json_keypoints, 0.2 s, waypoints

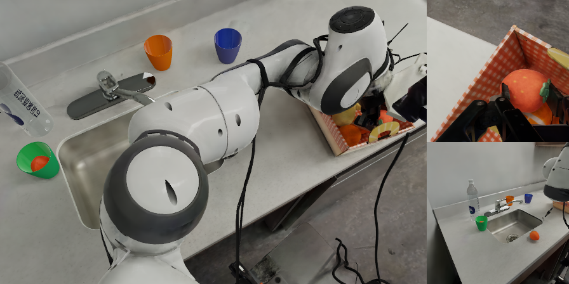R 257 -567 82, -37 -37 -85, -28 92 -28, 46. Camera 197 -2 769, 34 -28 -90, -63 -78 0
{"arm": {"points": [300.5, -522.4, 184.0, 266.0, -597.3, 90.8, 247.3, -536.4, 72.4]}}

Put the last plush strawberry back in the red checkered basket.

{"arm": {"points": [299.6, -524.9, 169.6, 260.2, -586.4, 72.9, 249.9, -555.6, 63.4]}}
